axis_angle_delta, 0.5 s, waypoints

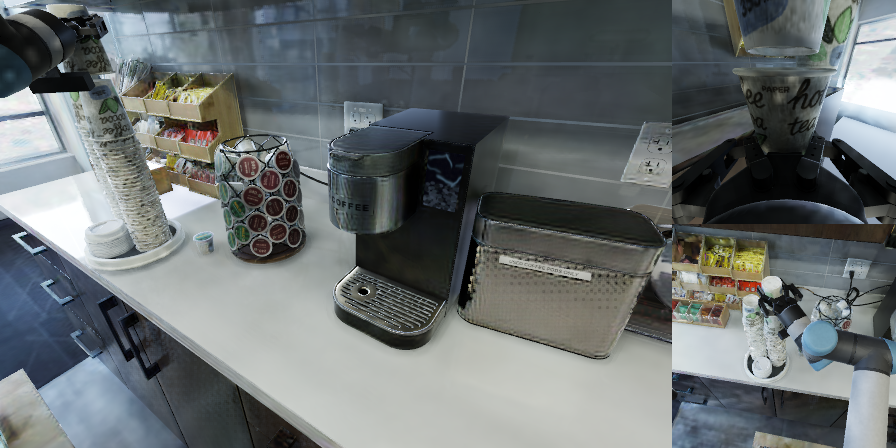R 477 284 512, 69 69 24, -71 71 0, 61. Camera 169 -544 457, 71 52 -48, 58 -81 -3

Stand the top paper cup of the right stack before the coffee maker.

position: -4.9 -13.3 -0.9; rotation: 0.55 -0.42 -0.73 10.1; gripper: 6.1
